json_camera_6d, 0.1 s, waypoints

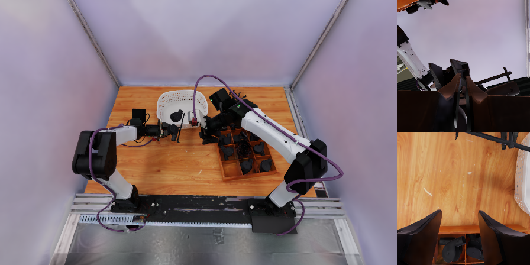R 19 19 750, -70 41 59, -13 -88 45, 51. L -100 -16 816, 95 1 31, -5 -98 20, 3. Camera 853, -2 -51 -86
{"right": {"position": [0.019, 0.019, 0.750], "rotation": [-0.706, -0.236, -0.668, -0.134, -0.882, 0.453], "gripper": 0.051}, "left": {"position": [-0.100, -0.016, 0.816], "rotation": [-0.301, 0.208, 0.931, -0.054, -0.978, 0.202], "gripper": 0.003}}

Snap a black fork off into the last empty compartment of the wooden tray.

{"right": {"position": [-0.028, -0.016, 0.711], "rotation": [-0.550, -0.353, -0.757, 0.016, -0.910, 0.414], "gripper": 0.050}, "left": {"position": [-0.100, -0.016, 0.816], "rotation": [-0.305, 0.211, 0.929, -0.062, -0.978, 0.201], "gripper": 0.000}}
